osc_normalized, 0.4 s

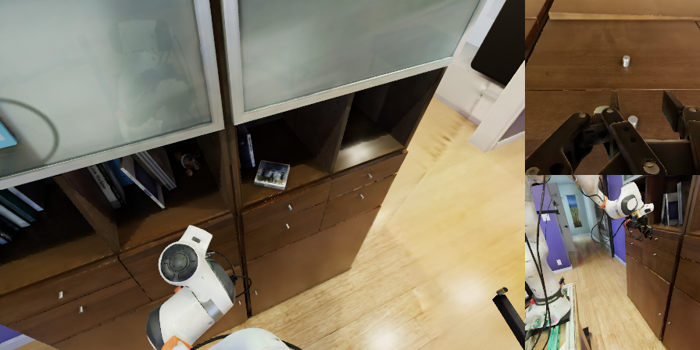R 664 110 307, 44 1 -90, -2 100 0, 45. Camera 229 63 1123, 61 -27 -74, -40 -92 0

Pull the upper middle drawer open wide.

[0.011, 0.007, 0.001, 0.000, -0.005, 0.009, -0.04]
